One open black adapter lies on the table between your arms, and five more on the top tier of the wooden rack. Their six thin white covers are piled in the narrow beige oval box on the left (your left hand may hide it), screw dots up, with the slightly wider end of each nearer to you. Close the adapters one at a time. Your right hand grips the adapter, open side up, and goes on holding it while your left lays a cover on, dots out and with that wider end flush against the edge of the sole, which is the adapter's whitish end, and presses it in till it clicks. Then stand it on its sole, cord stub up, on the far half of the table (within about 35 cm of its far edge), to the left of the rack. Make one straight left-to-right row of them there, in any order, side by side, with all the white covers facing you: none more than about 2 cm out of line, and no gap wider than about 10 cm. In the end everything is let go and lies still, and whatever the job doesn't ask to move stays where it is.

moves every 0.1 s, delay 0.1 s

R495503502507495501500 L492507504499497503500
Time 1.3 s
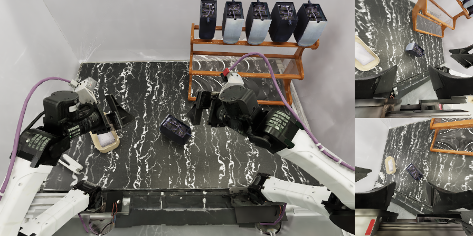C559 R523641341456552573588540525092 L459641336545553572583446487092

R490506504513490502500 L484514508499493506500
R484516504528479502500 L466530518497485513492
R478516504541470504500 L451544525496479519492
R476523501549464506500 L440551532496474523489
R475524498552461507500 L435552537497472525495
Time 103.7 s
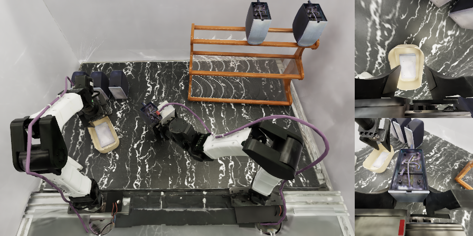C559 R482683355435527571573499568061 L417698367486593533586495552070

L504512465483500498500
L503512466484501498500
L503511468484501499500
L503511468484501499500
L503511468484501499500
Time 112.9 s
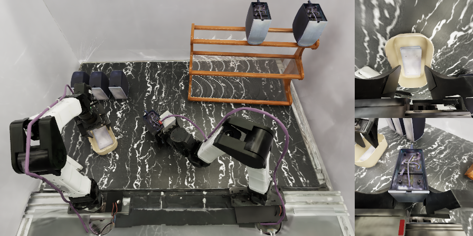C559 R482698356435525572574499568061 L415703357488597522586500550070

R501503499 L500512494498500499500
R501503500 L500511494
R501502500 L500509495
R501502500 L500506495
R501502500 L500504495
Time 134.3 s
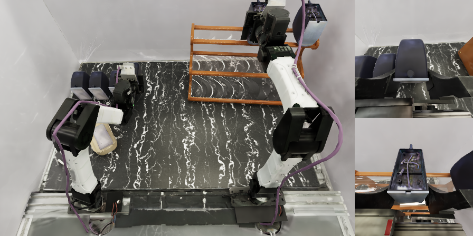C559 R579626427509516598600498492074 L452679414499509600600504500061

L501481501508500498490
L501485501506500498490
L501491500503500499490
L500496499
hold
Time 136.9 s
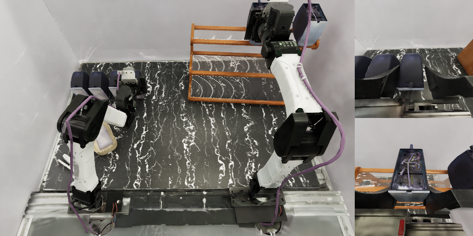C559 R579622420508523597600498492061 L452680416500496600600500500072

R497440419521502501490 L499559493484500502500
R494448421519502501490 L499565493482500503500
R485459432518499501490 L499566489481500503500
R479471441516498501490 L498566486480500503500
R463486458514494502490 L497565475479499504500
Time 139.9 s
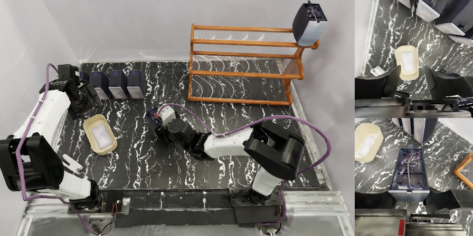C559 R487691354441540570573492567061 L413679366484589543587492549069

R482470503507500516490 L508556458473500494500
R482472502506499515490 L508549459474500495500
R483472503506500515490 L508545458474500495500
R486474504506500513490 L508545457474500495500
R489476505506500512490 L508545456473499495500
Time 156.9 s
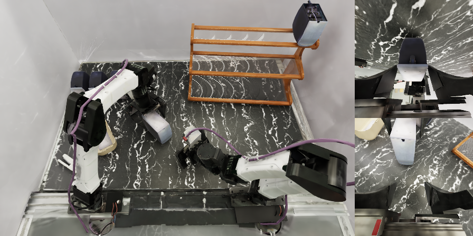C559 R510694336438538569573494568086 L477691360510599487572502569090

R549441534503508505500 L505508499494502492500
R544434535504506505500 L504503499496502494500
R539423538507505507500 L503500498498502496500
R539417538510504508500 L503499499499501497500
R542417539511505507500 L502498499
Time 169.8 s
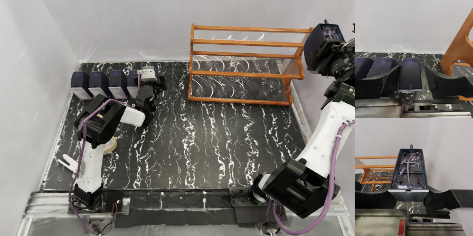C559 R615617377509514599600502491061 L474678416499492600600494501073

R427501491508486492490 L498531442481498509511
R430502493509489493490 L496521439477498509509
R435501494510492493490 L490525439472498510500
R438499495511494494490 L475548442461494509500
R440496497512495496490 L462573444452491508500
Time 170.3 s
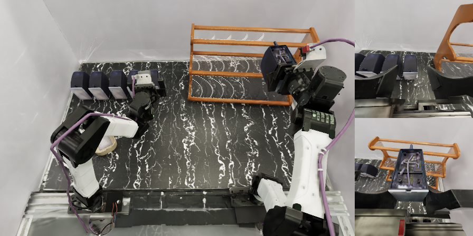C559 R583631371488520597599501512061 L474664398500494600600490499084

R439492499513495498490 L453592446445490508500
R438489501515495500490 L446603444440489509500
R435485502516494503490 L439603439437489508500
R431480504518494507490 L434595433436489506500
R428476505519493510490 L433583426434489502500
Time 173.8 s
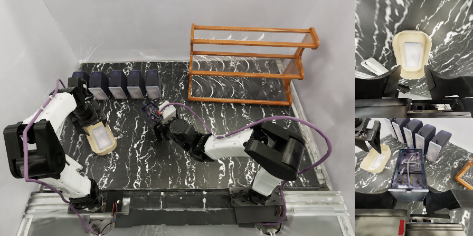C559 R482682355435527572574500567061 L414694356487597519583500556067

R501502499
R501503499
R501503499 L500499502
R501503499 L500498502
R501503499 L500498502
R501503499 L500498502
R501503499 L500498502
R501503499 L500498502
R501503499 L500498502
R501502499 L500498502
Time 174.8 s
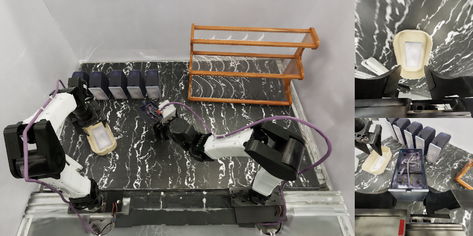C559 R482682355435526572574501567061 L414695355487597519583500556067

L500499502
hold
hold
hold
hold
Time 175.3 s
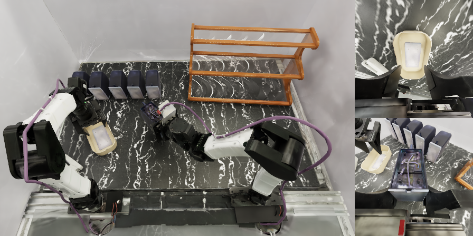C559 R482682355435527571574500567061 L414694356487597520583500556067

hold
R499502500501499502490 L500503501
R498504501502499503490 L500506502501501500500
R497513501503499504490 L500511503501503500500
R497522501503500504490 L500516503502504500500
R500534500 L501519502501505500500
R504539498501500499490 L501520502501504500500
R504528497 L502515503501503499500
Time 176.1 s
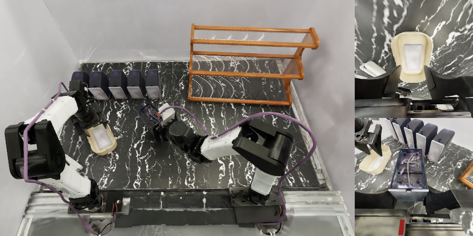C559 R481688356435525572574501567061 L414698355487597522584500554067

R504521498501500500490 L502515502
R503514498 L503516501500502499500
R504515498501500501490 L503518499
R506515497 L503515499
R507515497 L503514500498501498500
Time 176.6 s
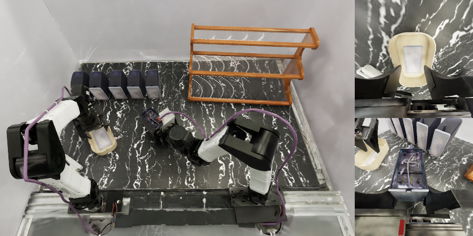C559 R480695356435526571574501567061 L414702355486596523586500552067

R506512497 L503514500497501498500
R505511497 L503517499497501498500
R506511497500500499490 L503519497496501498500
R506511497 L503517497496501498500
R506510497 L503515498497501498500
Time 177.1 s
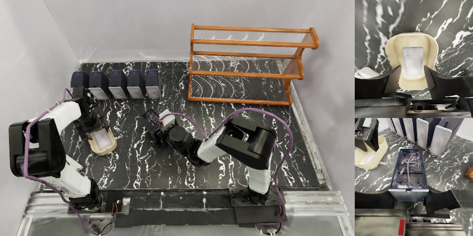C559 R481697356435526571574501567061 L414705355486596523586500551067

R507510497 L503513498497501498500
R506510497 L503512497497500498500
R506510497 L504510497497500498500
R506510497 L504510498497500498500
R504506498 L504509498497500498500
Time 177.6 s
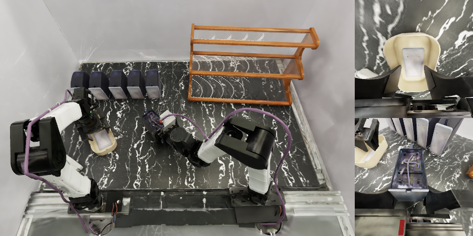C559 R481698355435526571574501567061 L414706355486596523586500551067

R503504498 L503509498497500498500
R502504499 L503509497497500498500
R502504499 L503508498498500498500
R502504499 L503504499
R502504499 L502502499
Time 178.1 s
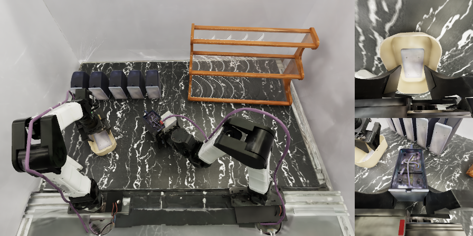C559 R482698355435525571574501567061 L414708354487597521586501551067

R502504499
R501504499
R501504499
R501504499
R501504499
R501504500
R501503500
R501504500
R501503500
R501503500
R501503500
R501503500
R501503500
R501503500
R501503500
R501503499
R501503500 L500500499499500500473
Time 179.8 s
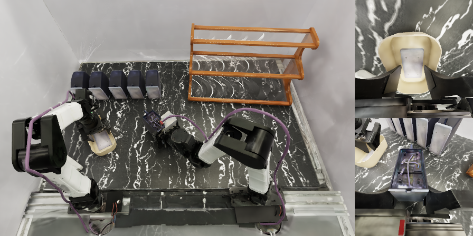C559 R482698355435525572574501567061 L414709354487597521586500551067

R501503500 L500500499499500500473
R501503500 L500500499499500500480
R501503500 L500499499499500500482
R501503500 L500493499499500500482
R501503500 L499486499499500500482
R501503499 L500471496498499500490
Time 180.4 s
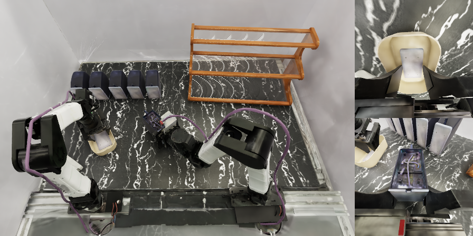C559 R482698355435525572574501567061 L415709354488597521586499550059

R501503499 L501455493497499500490
R501503500 L509441495496496500490
R501503500 L517432495497494500490
R501502500 L535432503498489500490
R501502500 L547436506498485500490
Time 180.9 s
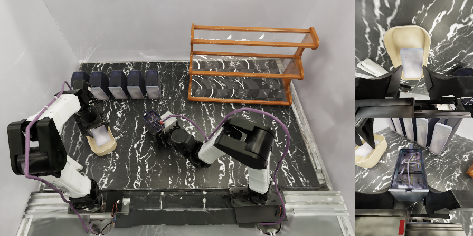C559 R482698355435525571574501567061 L418696354490598516586501552059

R501502500 L558444513499483500490
R501502500 L562452518499482500490
R501502500 L565468520498482501490
R501503499 L566477521498484501490
R501502499 L563484516499486501490
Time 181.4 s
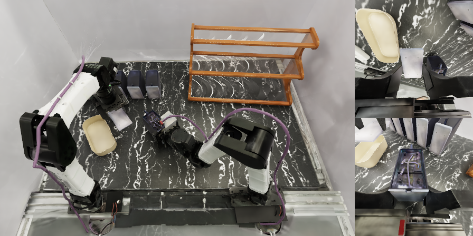C559 R482698355435525571574501567061 L445679363491598515580498560059

R501502500 L559486512501487501490
R501502500 L549490499501490501490
R501502500 L541492490502492502490
R501502499 L534494484501494502490
R501502500 L530494484502495503490
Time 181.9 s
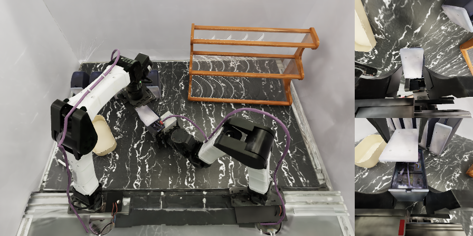C559 R482698355435525571574501567061 L469678365491599514576498565059

R501502500 L521495489502496503490
R501502500 L514494494502496503490
R501502500 L504492500503496502490
R501502500 L498490504503496502490
R501502499 L495490504503497502490
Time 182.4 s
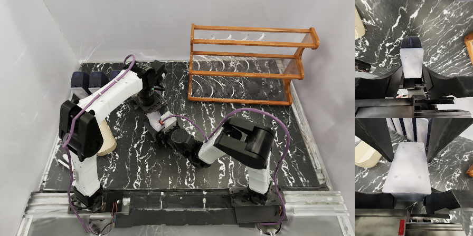C559 R482698355435525571574501567061 L478680360490599512575499566059

R501502499 L495490504503498502490
R501502499 L495490504503498502490
R501502500 L495490504503499502490
R501502500 L496491503503499502490
R501502500 L497493502
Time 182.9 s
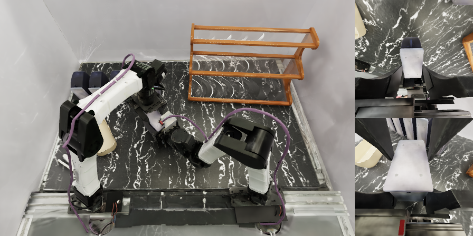C559 R482698355435525571574501567061 L478678360489599513574499567059

R501502500 L497496500
L498497500
R501502500 L500498500
R501502500 L501498500
L501498500
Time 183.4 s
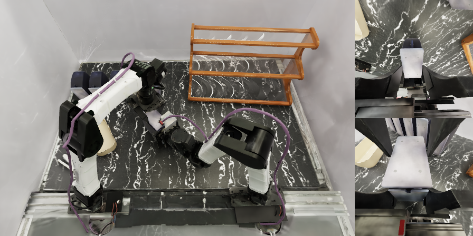C559 R482698355435525571574501567061 L477678361487598514574500568059

R501502500 L501498500
L501498500
R501502500 L501498500
L501498500
R501502500 L501498500
hold
L500498500
hold
R501502500
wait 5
R501502500
hold
L501504499
R501502500 L501507499498500501490
L501510499497500501490
L501513499496500502490
L501516499495500503490
R501502500 L501519499495500503490
L499530496492500503490
R501502500 L497541492489500503490
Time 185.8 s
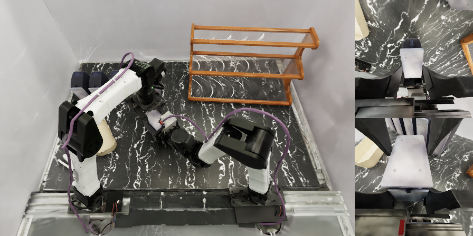C559 R482698355435525571574501567061 L477677361487598514574499568059

R501502500 L495547488486500505490
L494550486485500506490
L492549483484501508490
L490555479481501510490
L490554480482501510490
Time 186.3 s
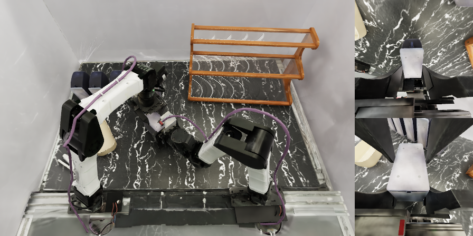C559 R482698355435525571574500568061 L477682360487598512573501568059

L489549480482501510490
L491536486487500506490
L494523491491500503490
L498510496495500500490
L502497501500500497490
L502498501
L502499500
L502502500498501498490
L501505500497500499490
L501505499497500499490
L501505500
L502505500
L502504500
L502504500
L502505500
L502504500
L501504501
L501504501
L501504501
L501504500
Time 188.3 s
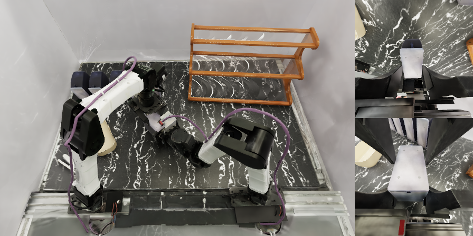C559 R482698355435525571574500568061 L477682360488599511573502568059

L500504500
L500504500
L500504499
L500504499
L500504499
L500504499
L500504499
L500504499
L500503499
L500503499
R500501499500500499526 L500503499500500501532
R500501499500500499526 L500503499500500501532
R501500499500500500524 L499503499500500501528
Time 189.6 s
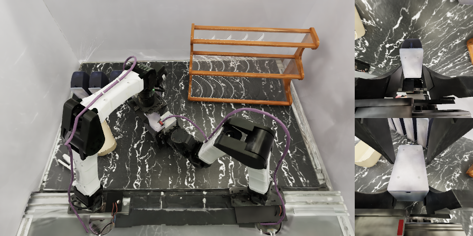C559 R482700354435528571574500568073 L478683360488599509573502568075

R497489501502500504500 L498498500
R502482494503500506500 L498495500501500499500
R509480487504500506500 L500497500500501498500
R523476474504500506500 L503499498495501493500
R529465465505501508500 L505502495490502488500
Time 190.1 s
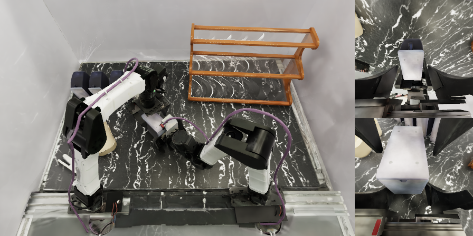C559 R487705351438535570574497567086 L478685360489599507573503568090

R538461463504500507500 L505505495486502483500
R546463465503501504500 L504508496483503480500
R561471476499503497500 L504512497483503480500
R572480484495505491500 L504515497484503482500
R575478496494508492500 L504515497487502486500
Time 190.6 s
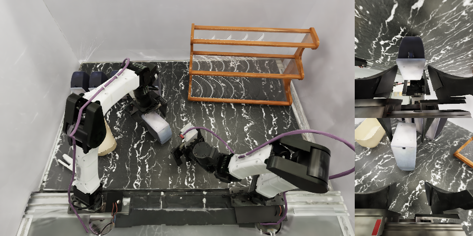C559 R506694337437534570573497568086 L478689360506599490572502569090

R577478505493511492500 L503514496490502489500
R573479508493511494500 L503509496493502492500
R567477507493508495500 L501504496495502494500
R559465509496505498505 L501501497498502496500
R554453511499502500505 L501499498499502497500
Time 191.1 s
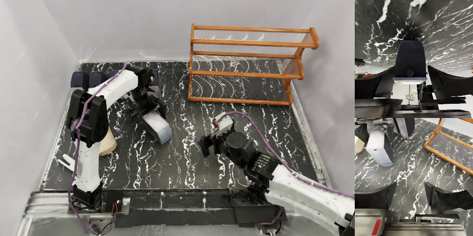C559 R535681342452537580586500551087 L478694360516597480572502569090

R557450516502506499505 L500499498
R561449520504509499500 L500497498
R551454517505508498500 L500498498
R539460514505505498500 L500498498
R516471508505497498500 L499498498
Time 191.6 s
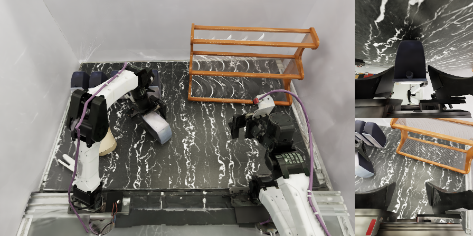C559 R564666349475539589597502526092 L479694360518596480573501568090

R501479505506493498500 L499498499
R495482504507492498500 L499498499
R493480505508493497500
R495479506509495497500
R496479507509496497500
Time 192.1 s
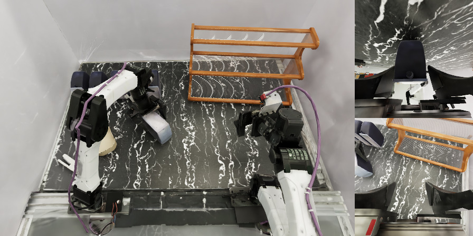C559 R567665349474542587596504526092 L478694360518596479573501568090

R497478507509496497500
R497479507509497498500
R497483506508497499500
R498489505506498499500
R498494503503499500500
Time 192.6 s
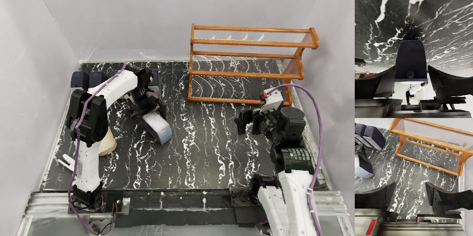C559 R567661350473537589596500529092 L478694359518596479573501568090

R499497502
hold
hold
hold
R501502499
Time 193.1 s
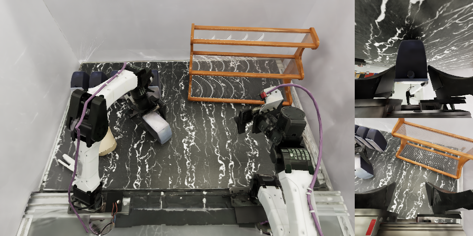C559 R566659351472535590595499530092 L478694359518596479573501568090

R501502499
R501502499
R501502499
R501502499
hold
hold
hold
R501502499
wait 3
L501499501500500500460
L500499501500500500460
L500499500500500500461
L501500500500500500481
L500493500501500500481
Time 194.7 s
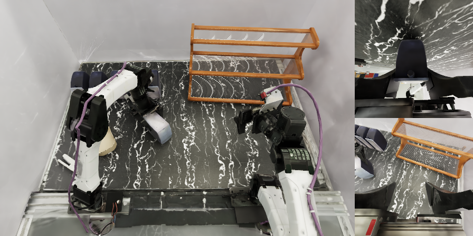C559 R566660351472535589595499530092 L478694359518596479574501568061

L500486500502500501481
L498466501509502505490
L495446501515503508490
L493427505526505513490
L493414507534507517490
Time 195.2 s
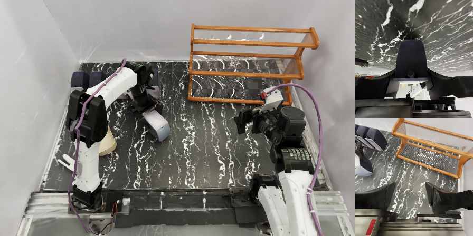C559 R566660351472535589595500530092 L477689362511598486575501567061

L501420520543508517490
L508434533548508517490
L514454545551507517490
L519464557554507516490
L523466562556508514490
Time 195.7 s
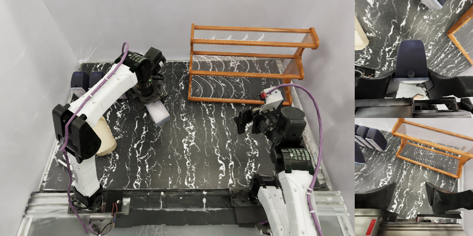C559 R566660351472535589595499530092 L481667366495595530585488552061

L524461561557509513490
L524453559558509512490
L525445558559508510490
L523440554557507508490
L520435551555505506490
